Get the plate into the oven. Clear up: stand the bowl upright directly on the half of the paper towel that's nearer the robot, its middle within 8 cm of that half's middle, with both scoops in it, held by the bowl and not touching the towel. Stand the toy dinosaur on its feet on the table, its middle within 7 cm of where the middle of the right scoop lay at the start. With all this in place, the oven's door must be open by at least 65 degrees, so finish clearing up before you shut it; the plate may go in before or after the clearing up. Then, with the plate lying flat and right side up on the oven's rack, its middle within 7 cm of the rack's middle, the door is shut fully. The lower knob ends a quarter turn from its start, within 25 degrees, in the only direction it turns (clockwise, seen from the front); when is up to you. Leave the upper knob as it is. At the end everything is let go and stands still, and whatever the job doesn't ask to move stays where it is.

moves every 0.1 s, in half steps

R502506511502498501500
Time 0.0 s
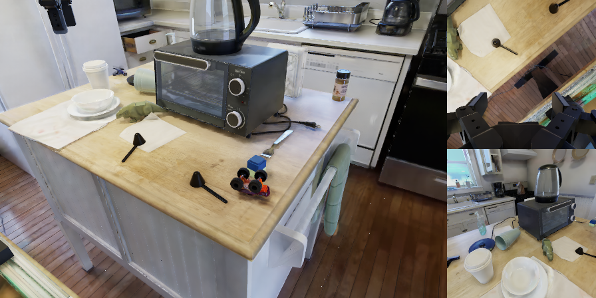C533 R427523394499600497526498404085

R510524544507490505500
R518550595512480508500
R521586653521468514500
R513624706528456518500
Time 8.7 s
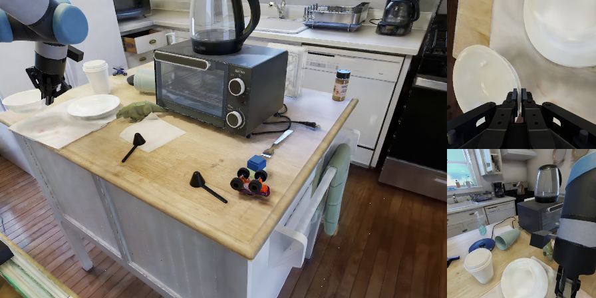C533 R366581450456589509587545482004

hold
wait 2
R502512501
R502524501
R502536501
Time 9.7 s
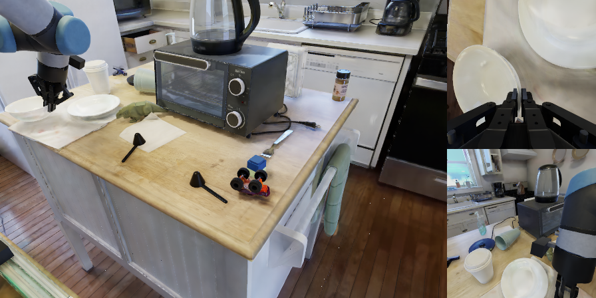C533 R366587450456589509588545482004

R502552501
R502542501
R500530500
R500518500
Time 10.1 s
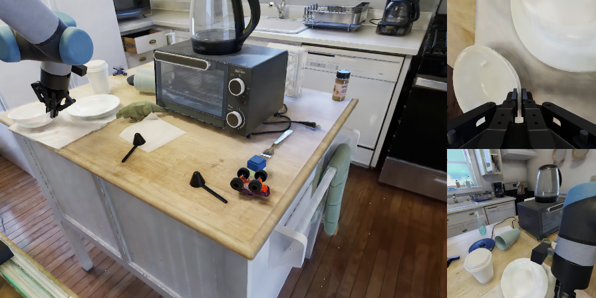C533 R366592450456589509588545482004

R500510500499500502532
R502506501499500502532
R502504501499500502532
R502504501500500500532
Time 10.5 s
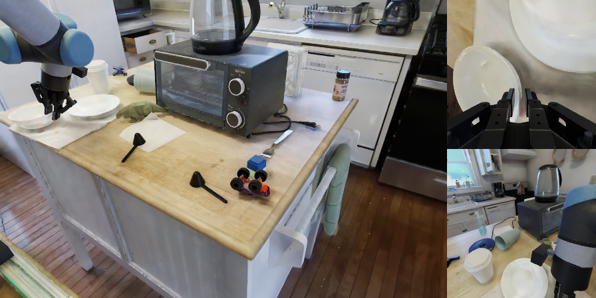C533 R366593450456589509587545482015

R502502501498502499521
R502502501500502500506
hold
hold
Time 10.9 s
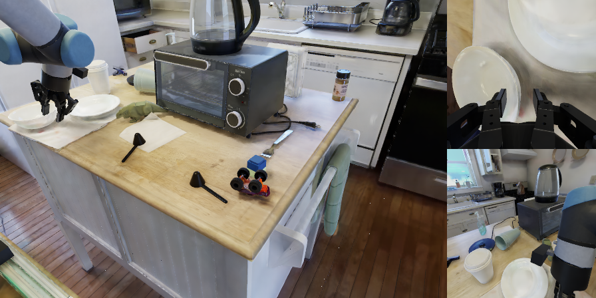C533 R366593450455589509587545482036

hold
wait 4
R504488499
R511478499
R516466497
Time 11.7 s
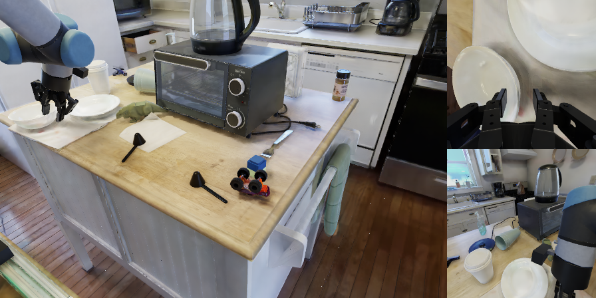C533 R367593450455589509587546481035

R520458498
R522454499
R523452500
R523452500
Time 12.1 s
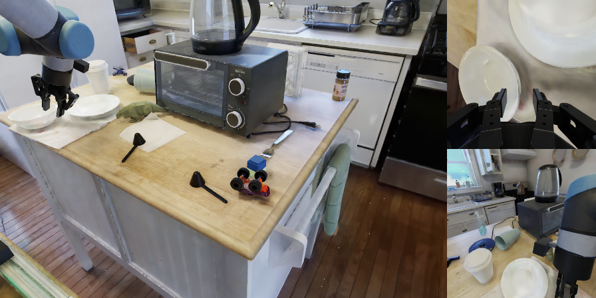C533 R368589449455589509587546481035

R524450498
R522458499
R515468501
R510478501
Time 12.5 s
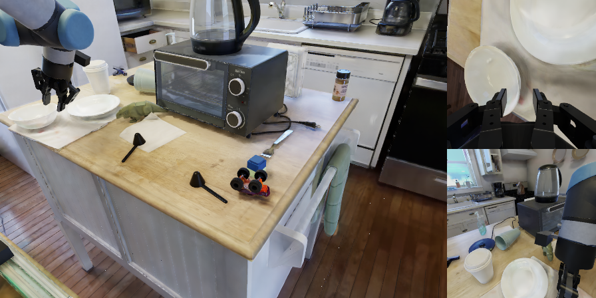C533 R371584449455589509587546481035

R506486502
R505490504
R503494503
R503494503
